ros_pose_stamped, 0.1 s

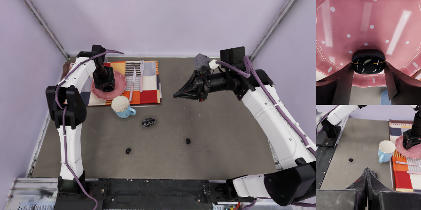R 291 -68 324, -12 98 -14, 99 12 0, 0. L 500 272 32, 19 1 -98, 23 -97 3, 54. Camera 12 -10 801, 45 1 -89, 1 -100 0
right_pose: {position: {x: 0.2912, y: -0.0682, z: 0.3240}, orientation: {x: -0.502, y: -0.564, z: -0.436, w: 0.490}}
right_gripper: {position: 0.0000}
left_pose: {position: {x: 0.5000, y: 0.2715, z: 0.0321}, orientation: {x: 0.989, y: 0.116, z: 0.097, w: 0.005}}
left_gripper: {position: 0.0536}

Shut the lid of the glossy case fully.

right_pose: {position: {x: 0.2912, y: -0.0681, z: 0.3240}, orientation: {x: -0.502, y: -0.564, z: -0.436, w: 0.490}}
left_pose: {position: {x: 0.5000, y: 0.2716, z: 0.0321}, orientation: {x: 0.989, y: 0.116, z: 0.097, w: 0.004}}
left_gripper: {position: 0.0385}
